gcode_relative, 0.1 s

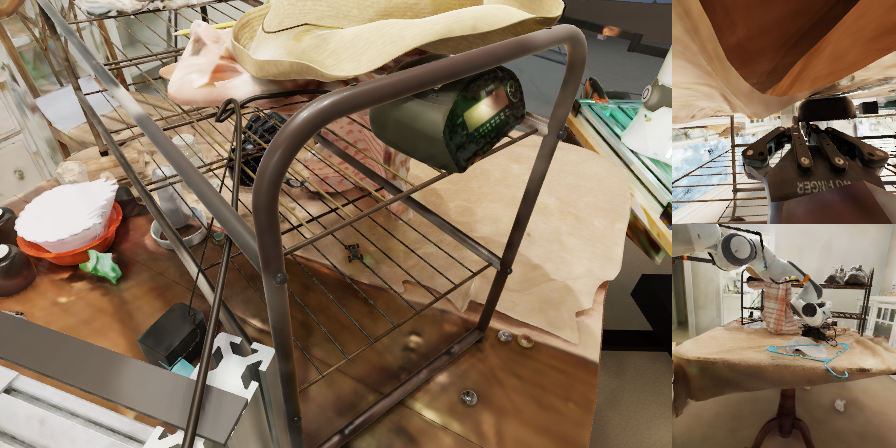R 895 155 54, 72 57 -40, -59 80 7, 9. Camera 661 892 496, 4 -76 -64, -100 -6 0

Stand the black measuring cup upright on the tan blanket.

G91 G1 X0.2 Y0.5 Z0.4 A0.1 B0.1 C0.1 S0.2
